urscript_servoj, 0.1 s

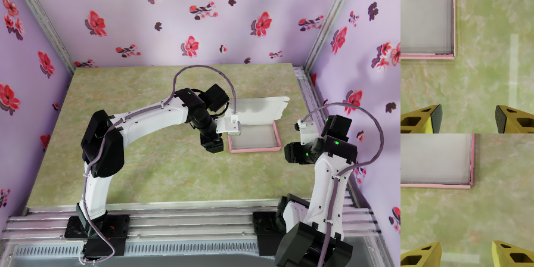R joints -28 47 42 -59 -18 -28, 196 -354 146, 51 6 -86, 9 -100 -1, 41. L joints -53 117 103 -55 15 33, 248 -103 130, -1 -42 -91, -100 -2 2, 47. Camera -181 -34 848, 54 0 -84, -2 -100 -1
servoj([-0.4964, 0.8138, 0.7344, -1.0301, -0.3054, -0.4930]) # right
rq_move(142) # right
servoj([-0.9329, 2.0443, 1.7927, -0.9585, 0.2612, 0.5686]) # left
rq_move(126) # left

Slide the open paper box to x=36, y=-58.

halt
